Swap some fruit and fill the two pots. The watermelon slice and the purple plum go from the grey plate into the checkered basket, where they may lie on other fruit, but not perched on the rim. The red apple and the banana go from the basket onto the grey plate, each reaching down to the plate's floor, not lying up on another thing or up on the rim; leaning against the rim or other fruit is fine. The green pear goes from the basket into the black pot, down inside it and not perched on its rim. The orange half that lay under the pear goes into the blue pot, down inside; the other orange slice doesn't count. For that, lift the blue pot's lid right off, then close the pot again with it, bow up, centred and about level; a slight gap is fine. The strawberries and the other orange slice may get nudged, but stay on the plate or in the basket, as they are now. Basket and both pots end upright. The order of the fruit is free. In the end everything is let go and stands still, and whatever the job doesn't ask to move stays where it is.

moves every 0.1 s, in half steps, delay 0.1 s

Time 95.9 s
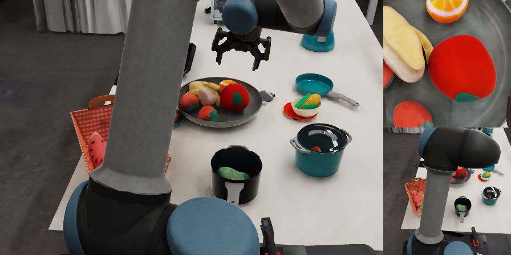C535 R528643528487596526598515491085

hold
hold
hold
hold
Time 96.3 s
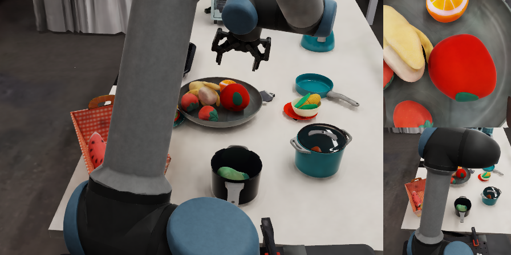C535 R528643528487596526598515491085

hold
hold
hold
hold
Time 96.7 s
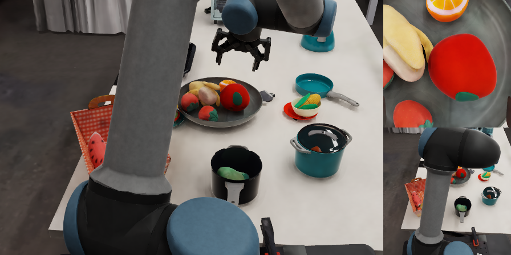C535 R528643528487596526598515491085

hold
hold
hold
hold
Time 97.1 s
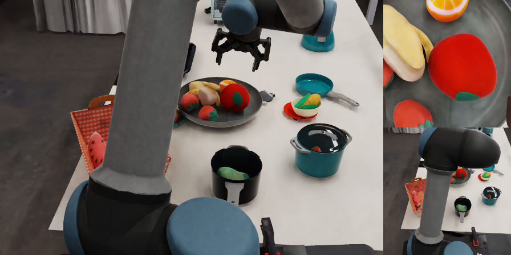C535 R528643528487596526598515491085

done
